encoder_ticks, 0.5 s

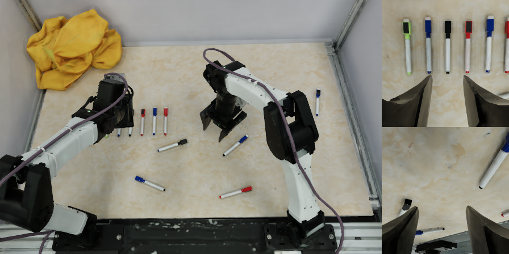R joints 30 124 99 -68 -4 72, 324 -71 62, -8 5 -100, -68 -73 2, 60. L joints -19 82 52 -17 -14 -14, 352 221 114, 68 1 -74, 2 -100 0, 37. Camera -162 -22 975, 48 3 -87, 0 -100 -3
2384,3455,3178,1277,2003,2868,60,1837,2984,2634,1849,1892,1889,37

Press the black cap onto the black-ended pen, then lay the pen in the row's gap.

done
